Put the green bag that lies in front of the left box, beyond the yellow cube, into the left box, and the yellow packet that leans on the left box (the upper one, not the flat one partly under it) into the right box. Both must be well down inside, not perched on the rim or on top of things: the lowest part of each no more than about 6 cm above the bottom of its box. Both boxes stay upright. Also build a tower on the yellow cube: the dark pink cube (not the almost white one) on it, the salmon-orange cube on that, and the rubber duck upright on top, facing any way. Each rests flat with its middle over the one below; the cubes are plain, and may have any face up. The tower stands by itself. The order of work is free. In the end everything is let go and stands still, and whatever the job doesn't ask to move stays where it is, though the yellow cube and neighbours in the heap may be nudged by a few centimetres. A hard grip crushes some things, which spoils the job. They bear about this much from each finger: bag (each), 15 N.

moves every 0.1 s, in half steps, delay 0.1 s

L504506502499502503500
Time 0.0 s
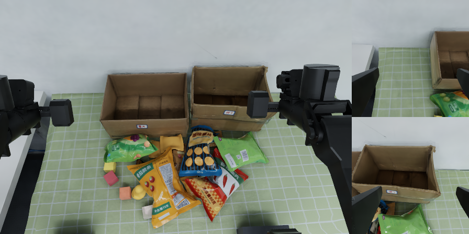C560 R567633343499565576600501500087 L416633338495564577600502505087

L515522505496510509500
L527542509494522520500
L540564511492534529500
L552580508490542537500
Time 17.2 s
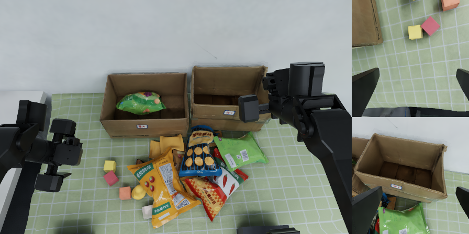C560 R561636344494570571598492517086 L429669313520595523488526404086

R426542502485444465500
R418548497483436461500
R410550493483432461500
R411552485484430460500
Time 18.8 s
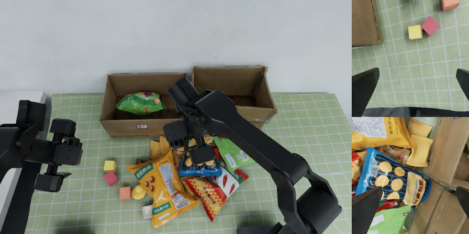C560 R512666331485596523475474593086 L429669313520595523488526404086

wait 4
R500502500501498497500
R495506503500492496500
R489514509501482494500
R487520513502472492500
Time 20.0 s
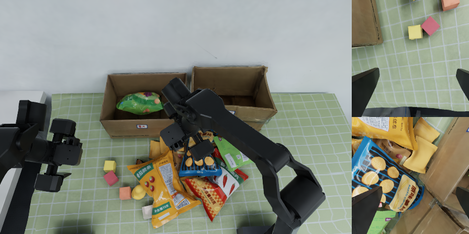C560 R509673335487597519447477582086 L429669313520595523488526404086

R478550521500444486500
R477554519500442486500
R478556518500442486500
R478554518500444488500
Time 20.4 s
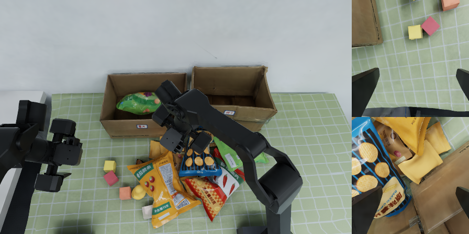C560 R504684339490599514418484555086 L429669313520595523488526404086

R482556516500446488500
R483552515501448490500
R486548511499452491500
R486542509497460492500
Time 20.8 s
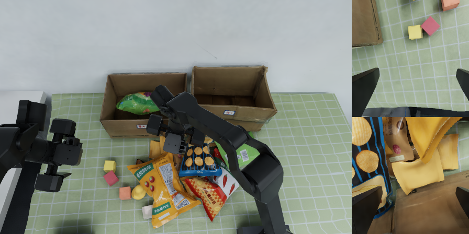C560 R500695342492599509403490521086 L429669313520595523488526404086

R491534508499468494500
R496526505500476496500
R497516502501484497500
R497506502500494500500
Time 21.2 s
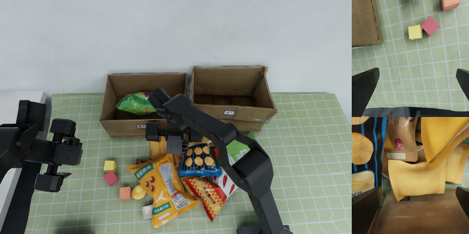C560 R499701343494600506400494500086 L429669313520595523488526404086

hold
hold
hold
hold
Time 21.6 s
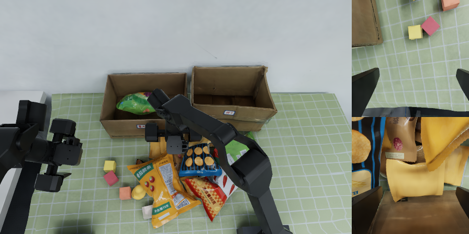C560 R498702343493600506400493499086 L429669313520595523488526404086

R501512502497500499500
R501524502
R503530501494500499500
R500532500
R501532502493500500500
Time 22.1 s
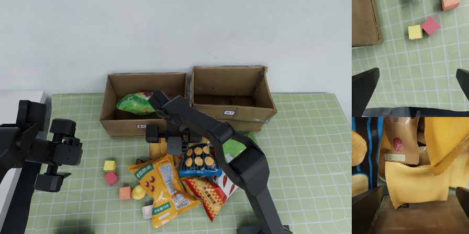C560 R499706343494600504400494499086 L429669313520595523488526404086

R501530502493500500500
R501518502
R500506500
R496502500
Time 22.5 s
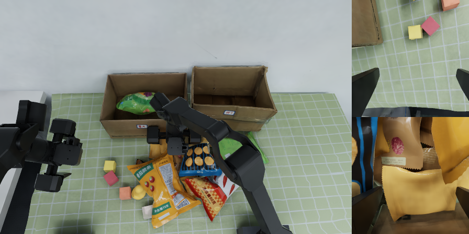C560 R499711343494600500400494500086 L429669313520595523488526404086

R493500500
R483500499501498502500
R473498498
R468500499500500504500
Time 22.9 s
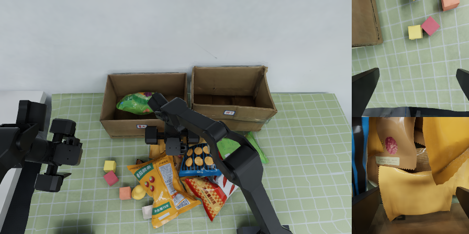C560 R496711343493600501400493498086 L429669313520595523488526404086

R471500499
R471500499500500504500
R471500499
R473500498502500503500
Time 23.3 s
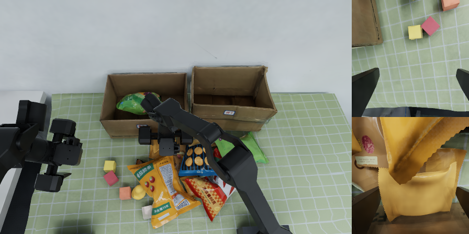C560 R491711343491600501400491498086 L429669313520595523488526404086

R471500499
R470500498500500504500
R470498498
R470498498500500504500
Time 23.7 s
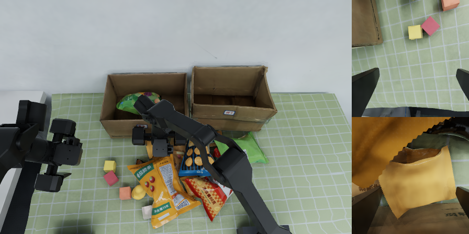C560 R485711342489599502401489498086 L429669313520595523488526404086

R470500498
R473502503505500504500
R471500506508500505500
R470502509509500504500
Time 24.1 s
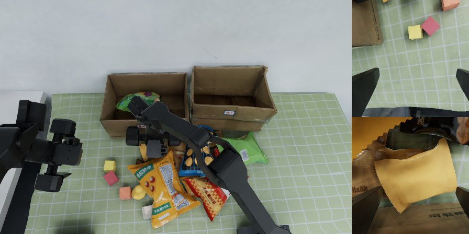C560 R479711342486599503401486498086 L429669313520595523488526404086

R472500508508500502500
R482502504
R482502504506500501500
R477502505508500502500
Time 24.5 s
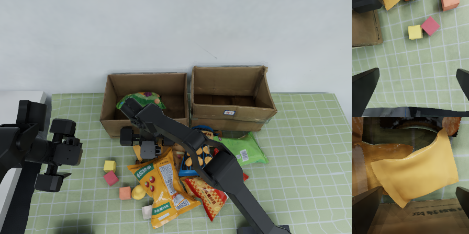C560 R474711344484598508401485497086 L429669313520595523488526404086

R472502508511500503500
R470500509509500504500
R482502504
R484500505507500503500
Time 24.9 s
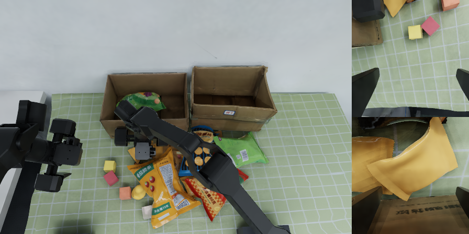C560 R469712345483597514402483496086 L429669313520595523488526404086

R477500505508500505500
R471502506510500505500
R468500506510500505500
R471500506510500505500
